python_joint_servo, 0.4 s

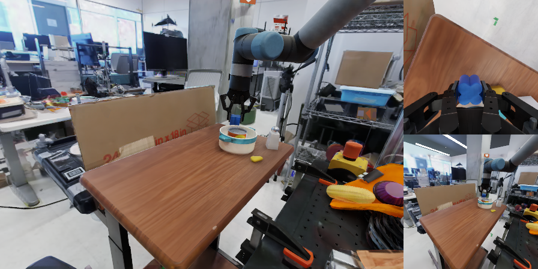R joints -210 -54 91 -127 -90 28, 637 -217 68, -1 1 -100, -85 -53 0, 34. Camera 256 416 282, 60 -70 -38, -74 -67 7
arm.servo_j([-3.671, -0.935, 1.590, -2.210, -1.570, 0.486])
arm.gripper.move(0.034)

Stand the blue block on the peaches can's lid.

arm.servo_j([-3.671, -0.970, 1.573, -2.168, -1.571, 0.487])
arm.gripper.move(0.000)
